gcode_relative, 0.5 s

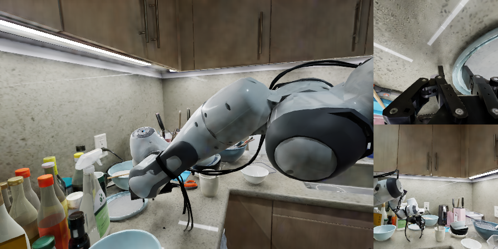R 837 194 173, 41 -17 -90, 34 94 -2, 35. Camera 172 470 585, 79 -59 -16, -60 -80 -4

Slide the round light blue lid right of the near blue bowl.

G91 G1 X-0.5 Y-0.1 Z0.3 A-0.1 B0.2 C0.0 S34.2
